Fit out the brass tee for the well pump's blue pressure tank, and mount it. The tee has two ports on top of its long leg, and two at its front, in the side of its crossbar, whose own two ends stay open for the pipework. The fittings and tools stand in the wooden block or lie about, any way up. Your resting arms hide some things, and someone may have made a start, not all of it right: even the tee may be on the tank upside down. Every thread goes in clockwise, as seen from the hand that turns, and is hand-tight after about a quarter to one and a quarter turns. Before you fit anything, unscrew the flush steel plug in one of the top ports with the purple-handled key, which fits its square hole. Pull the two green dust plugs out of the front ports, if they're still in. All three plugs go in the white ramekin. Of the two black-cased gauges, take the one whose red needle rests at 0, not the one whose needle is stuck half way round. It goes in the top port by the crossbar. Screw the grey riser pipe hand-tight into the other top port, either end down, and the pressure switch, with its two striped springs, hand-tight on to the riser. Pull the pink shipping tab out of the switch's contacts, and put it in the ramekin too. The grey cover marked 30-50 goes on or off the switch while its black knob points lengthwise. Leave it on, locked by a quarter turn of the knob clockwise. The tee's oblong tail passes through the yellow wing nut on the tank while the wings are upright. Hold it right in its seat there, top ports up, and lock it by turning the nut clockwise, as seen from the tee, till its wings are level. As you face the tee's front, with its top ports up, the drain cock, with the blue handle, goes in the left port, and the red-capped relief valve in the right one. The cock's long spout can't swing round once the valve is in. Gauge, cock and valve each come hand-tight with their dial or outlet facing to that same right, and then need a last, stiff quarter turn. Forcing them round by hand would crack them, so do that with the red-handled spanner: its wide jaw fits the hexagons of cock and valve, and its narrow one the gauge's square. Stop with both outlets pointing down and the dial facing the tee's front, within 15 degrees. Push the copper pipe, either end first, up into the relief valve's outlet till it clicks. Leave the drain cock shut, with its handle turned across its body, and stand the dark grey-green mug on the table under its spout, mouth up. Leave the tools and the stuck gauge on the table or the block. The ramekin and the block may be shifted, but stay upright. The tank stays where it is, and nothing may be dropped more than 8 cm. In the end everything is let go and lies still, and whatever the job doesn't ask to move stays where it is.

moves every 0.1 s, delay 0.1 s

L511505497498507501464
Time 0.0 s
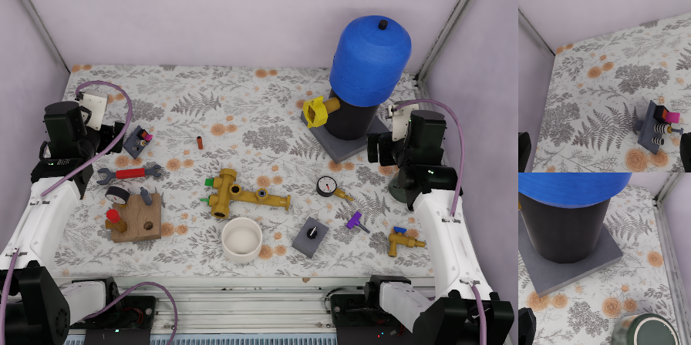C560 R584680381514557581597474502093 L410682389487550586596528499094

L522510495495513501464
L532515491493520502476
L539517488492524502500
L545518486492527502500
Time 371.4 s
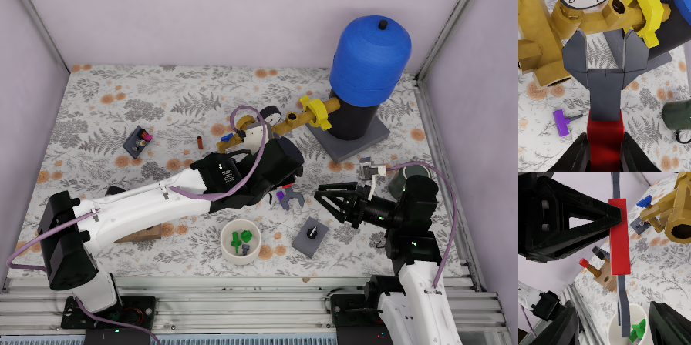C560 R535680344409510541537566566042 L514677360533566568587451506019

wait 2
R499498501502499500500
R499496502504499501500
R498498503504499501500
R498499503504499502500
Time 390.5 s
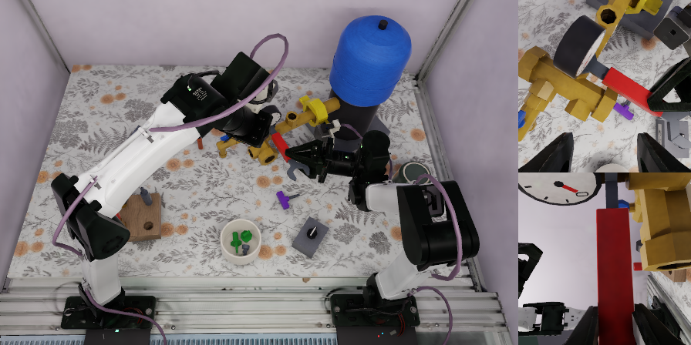C560 R519688370401502517502600499018 L504667374537583541586487450041

R494498508500516500490
R489499507500524501490
R487500504499530502490
R485500504499534502490
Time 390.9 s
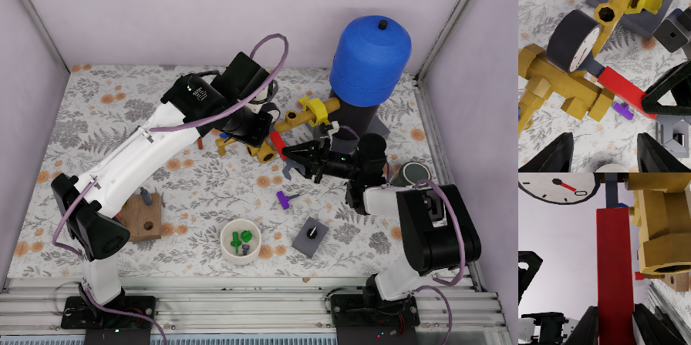C560 R517688370403502526502600499018 L504667374537583541586487450041

R485500506499535503490
R486500508499535503490
R486499510499535503490
R488499512499536503490
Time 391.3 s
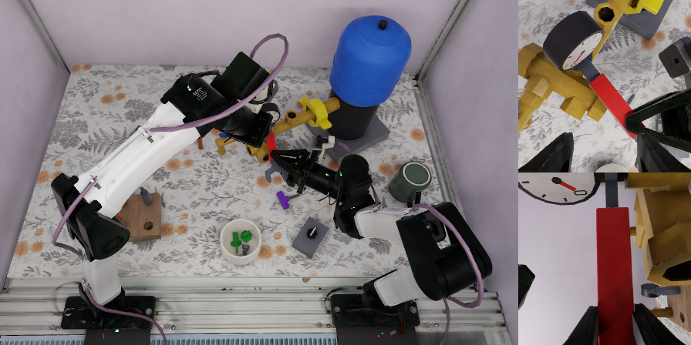C560 R510688369414501551501600499018 L504667374537583541586487450041

R492499514498537504490
R496499515498537504490
R498499517499537504490
R499499518498536504490
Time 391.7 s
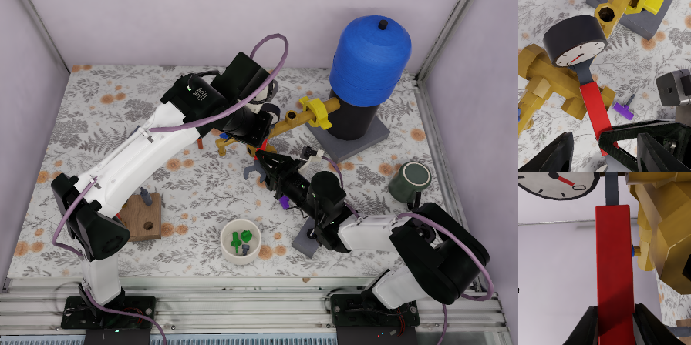C560 R502688370432501573500600499018 L504667374537583541586487450041

R500499518498536504490
R502500519498536504490
R503500520498537504490
R505501520498537503490
